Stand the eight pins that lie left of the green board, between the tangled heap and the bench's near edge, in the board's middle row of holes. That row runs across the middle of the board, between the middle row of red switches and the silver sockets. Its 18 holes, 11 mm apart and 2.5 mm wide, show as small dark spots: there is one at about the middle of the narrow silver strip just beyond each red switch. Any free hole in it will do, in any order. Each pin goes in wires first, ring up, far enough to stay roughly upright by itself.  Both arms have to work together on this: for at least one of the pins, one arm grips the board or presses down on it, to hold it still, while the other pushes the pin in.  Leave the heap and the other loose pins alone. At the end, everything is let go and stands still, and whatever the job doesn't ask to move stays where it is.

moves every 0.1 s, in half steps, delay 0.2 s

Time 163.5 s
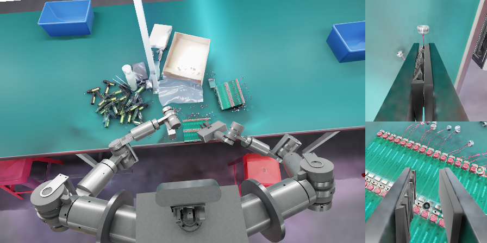C563 R524828413460564565586502551017e632800348 L474835399500600500523500403001e411766350

hold
L508504497502498496500e500508496
L531510489507496487500e494532481
L556514481513492475500e486560462
L570508479516486463500e477582445
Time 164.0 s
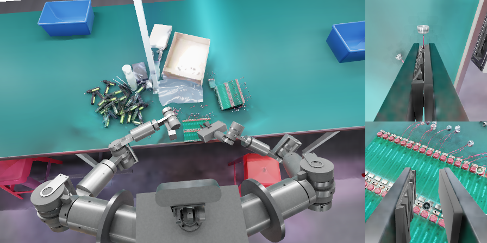C563 R524828413460564565586502551017e632800348 L476835398503600502525501403001e410769348

L564490486518476456500e471594429
L542468498519468452500e466596416
L511454511519464452500e462590412
L482450520516462457500e464576416
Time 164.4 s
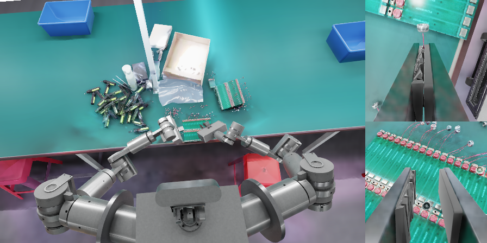C563 R524828413460564565586502551017e632800348 L489834396530594518540505408001e405785337

L466456521513468467500e473554431
L473476513508480481500e482530458
L487492505503492494500e494512483
hold
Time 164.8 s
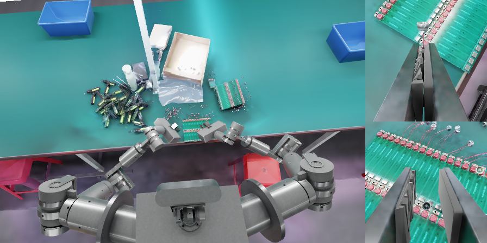C563 R524828413460564565586502551017e632800348 L486824401548579539562501421001e399799321

hold
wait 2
R480496496491504509500e488500501
R431484483468510535500e460502502
R383464468444518561500e434502499
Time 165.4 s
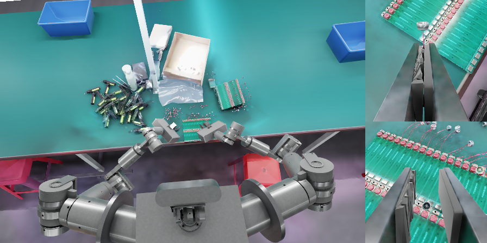C563 R524828413460564565586502551017e632800348 L485823401548578540563501423001e398800320

R361440460429522569500e418500498
R373428463433520564500e422498498
R416444476456512542500e448496497
R467476491483504514500e478498500
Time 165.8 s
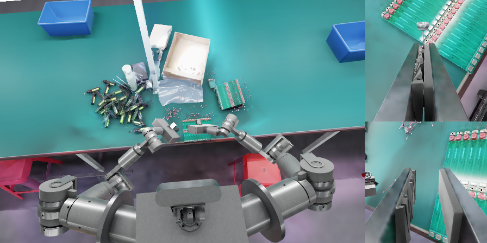C563 R499819405438565543578558525017e619800348 L485823401548578540563501423001e398800320

R494494499
hold
hold
hold
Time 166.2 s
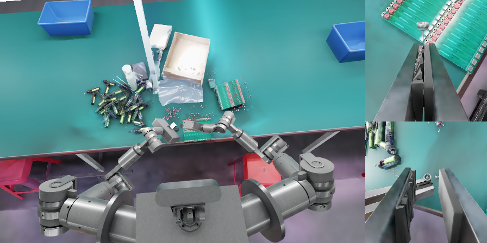C563 R492814403431563536571569514017e613800348 L485823401548578540563501423001e398800320

R489510505e494500499
R470526515e480498498
R468530515e478498498
R485514507e490500499
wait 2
